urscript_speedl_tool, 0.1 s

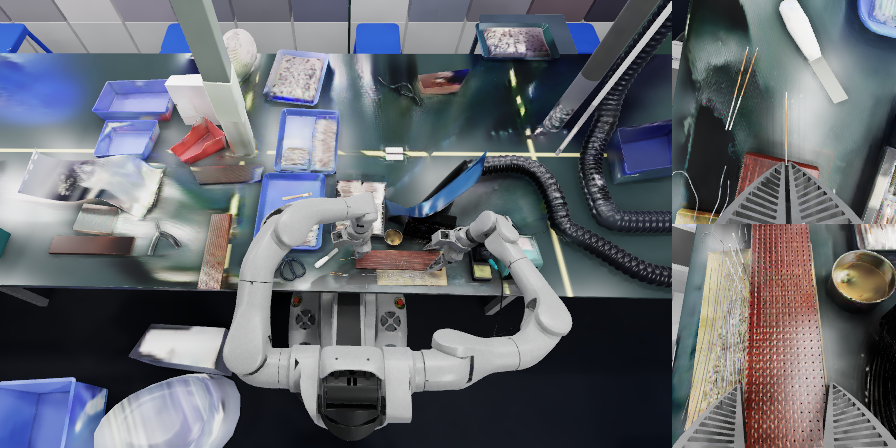R 325 1367 555, -43 90 2, 4 0 100, 76. L 59 1355 568, 0 100 0, -19 0 98, 0. Camera 1393, -2 89 46, 100 2 0

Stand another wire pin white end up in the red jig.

speedl(in_tool([0.000, 0.000, 0.000, 0.00, 0.00, 0.00]), a=5) # right
rq_move(101) # right
speedl(in_tool([-0.021, -0.005, 0.000, 0.03, 0.00, 0.39]), a=5) # left
rq_move(255) # left
